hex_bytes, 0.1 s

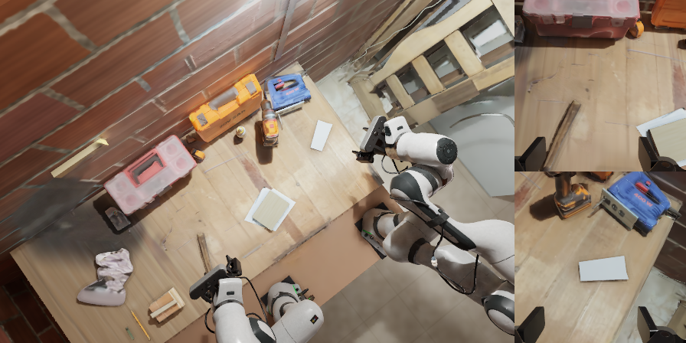R 376 1059 199, -33 91 26, 43 -9 90, 90. L -135 999 -238, -27 88 38, 78 -3 62, 89. Camera 1373, 0 100 8, 100 0 0

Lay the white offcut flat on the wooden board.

7F580F8DA8617D76B9000800800800800800800006
